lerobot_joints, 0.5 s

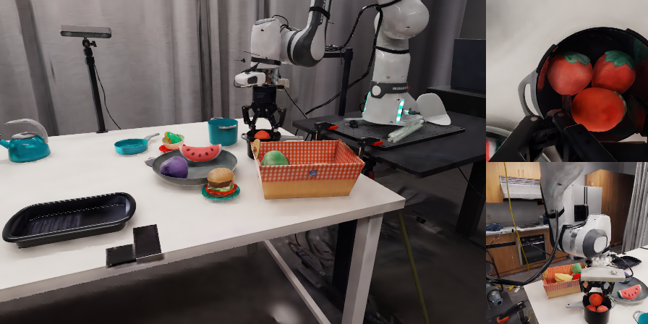R joints -32 23 19 -140 -23 161 -35, 468 -71 78, 0 -1 -100, -69 72 0, 59. Camera 990 777 392, -43 -82 -38, -88 47 0
{"j1.pos": -31.5, "j2.pos": 22.8, "j3.pos": 19.2, "j4.pos": -140.4, "j5.pos": -23.1, "j6.pos": 160.9, "j7.pos": -35.4, "grip.pos": 67}

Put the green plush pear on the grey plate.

{"j1.pos": -35.7, "j2.pos": 7.0, "j3.pos": 33.3, "j4.pos": -143.1, "j5.pos": -10.7, "j6.pos": 153.0, "j7.pos": -48.0, "grip.pos": 90}
